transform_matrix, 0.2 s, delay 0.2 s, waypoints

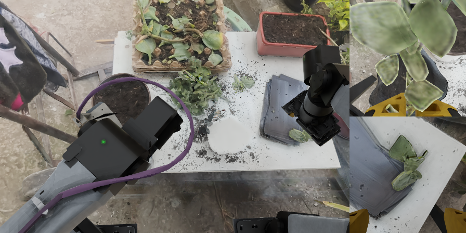R 257 -316 111, -1 -31 -95, -86 -48 17, 70. L 200 139 184, 36 23 -91, 64 -77 6, 4. Camera 62 43 719, 35 -4 -94, -4 -100 2
right matrix: 0.509 -0.861 -0.011 0.257 -0.820 -0.480 -0.313 -0.316 0.264 0.168 -0.950 0.111; gripper: 0.070
left matrix: 0.682 0.638 0.359 0.200 0.598 -0.768 0.228 0.139 0.421 0.059 -0.905 0.184; gripper: 0.004

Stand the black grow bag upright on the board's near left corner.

right matrix: 0.226 -0.974 -0.010 0.272 -0.901 -0.205 -0.383 -0.348 0.371 0.096 -0.924 0.108; gripper: 0.071
left matrix: 0.683 0.638 0.356 0.199 0.602 -0.767 0.220 0.138 0.414 0.065 -0.908 0.184; gripper: 0.003
